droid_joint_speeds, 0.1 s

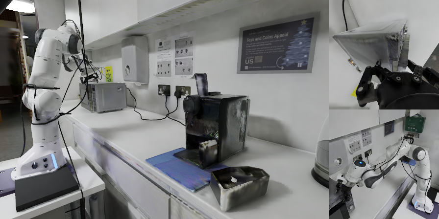R joints 13 15 47 -102 -31 142 -12, 439 598 246, 42 36 -84, -91 14 -39, 87. Camera -94 -1029 327, 63 76 -19, 77 -64 0

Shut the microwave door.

[-0.04, 0.13, -0.01, 0.12, 0.09, 0.05, -0.28, 0.01]
